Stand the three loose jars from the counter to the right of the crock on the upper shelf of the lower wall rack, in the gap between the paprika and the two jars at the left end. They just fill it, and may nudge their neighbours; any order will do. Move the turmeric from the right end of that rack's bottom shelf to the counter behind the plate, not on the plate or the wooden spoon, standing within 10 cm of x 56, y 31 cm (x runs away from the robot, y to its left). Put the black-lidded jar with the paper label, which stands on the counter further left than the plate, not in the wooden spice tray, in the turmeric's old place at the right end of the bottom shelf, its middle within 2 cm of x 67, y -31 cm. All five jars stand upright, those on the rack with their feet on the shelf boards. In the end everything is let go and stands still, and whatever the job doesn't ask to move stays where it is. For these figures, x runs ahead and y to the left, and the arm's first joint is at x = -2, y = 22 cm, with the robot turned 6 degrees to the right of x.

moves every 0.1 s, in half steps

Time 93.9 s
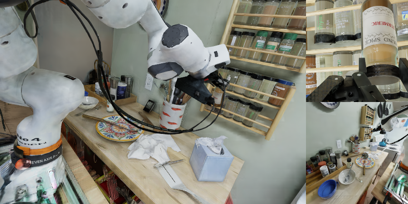C522 R571535408571544556441494580041e439479319

R444522524490506516490
R442524528490504516490
R444520526492504516490
R436518532490504516490
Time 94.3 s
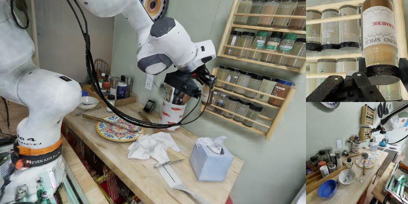C522 R561537413568550553440497580041e430473326

R432518534490504516490
R448516526494504514490
R446516528494504516490
R440514528494504516490
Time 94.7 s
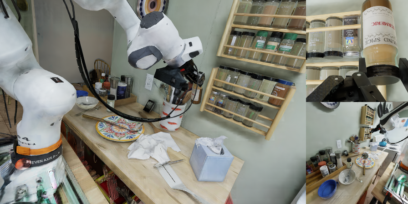C522 R551539418566556551439500579041e420470334

R450510524498506514490
R442508528496504514490
R434508532496504516490
R434504530496504516490
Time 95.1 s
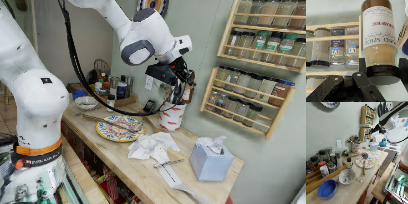C522 R542541424563562547439502579041e411469341

R424498534496502514490
R418494534496502514490
R410494533494502514490
R430490522498504510490
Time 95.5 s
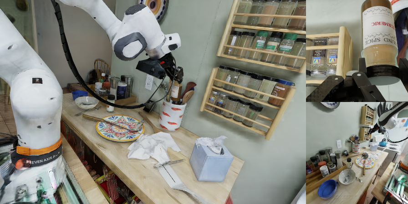C522 R531542431559567545438503578041e401471345

R430490522496504510490
R426492524496504512490
R416494529494502514490
R434490522496504510490
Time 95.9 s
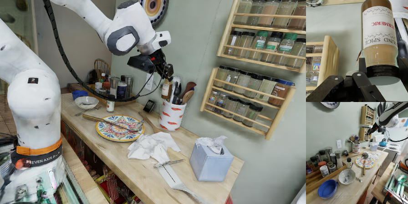C522 R520543436556571542436504577041e393473346

R432492526496504510490
R430496528496506510490
R422500538494506510490
R438496528498506508490
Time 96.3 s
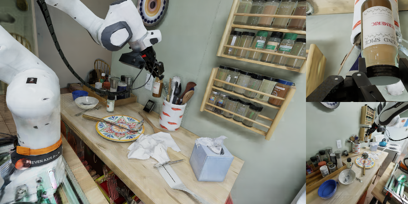C522 R510545441553575539435506576041e386476347

R440500532498508506490
R440506534500510506490
R432514544498510508490
R446508534500510506490
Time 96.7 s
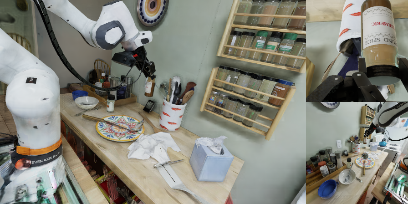C522 R501548447552577537436507576041e382478348

R450514538500510506490
R452518542502512504490
R446528552502514504490
R458520544504512504490
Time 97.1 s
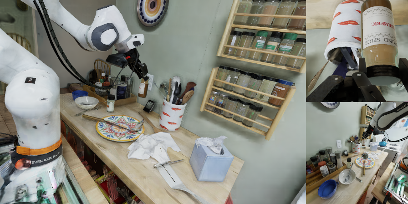C522 R493553453552578534438508578041e380479350

R464526548506514504490
R468532554508514502490
R466542566510516502490
R474532558508514502490
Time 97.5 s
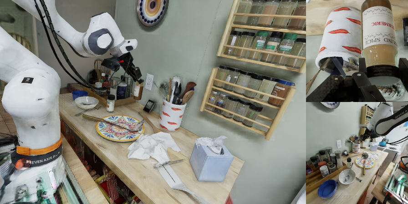C522 R487560458554578531441508581041e378480355

R478536562510514502490e500500560
R482536570512516502490
R478544580516516500490
R482530570514514502490
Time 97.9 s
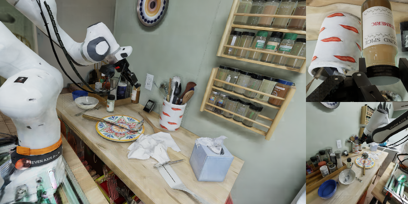C522 R484569464558576529446509584041e376481364

R482534572516514504490
R482536578516514504490
R479542584518514504490
R481552588516514504490
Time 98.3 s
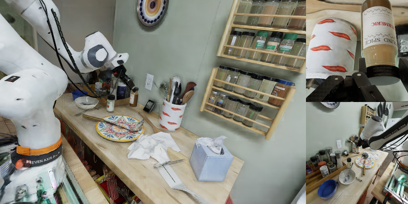C522 R481577471561574528450508586041e375484374

R487556588516514504490
R491552586516512504490
R499554586514510504490
R503550584514508504490
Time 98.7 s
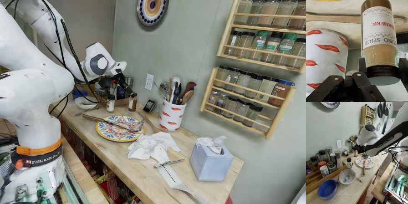C522 R481589479562574527453507588041e376488387

R506544582514508504490
R506524568514508504490
R504516562512506502490
R504510556512506502490
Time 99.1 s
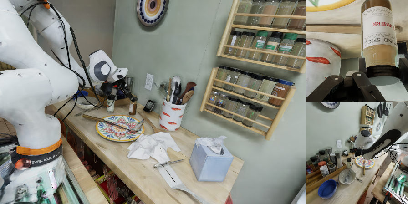C522 R482597484561575527454506588041e379491397

R502510554512504500490
R504508550512506500490
R504500546512506500490
R502496544514506500490
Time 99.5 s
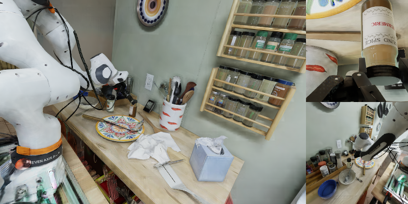C522 R482602485561575526454506588041e381493401

R502494542514504498490
R500494540514504498490
R498500536512506500490
R496504532510506502490
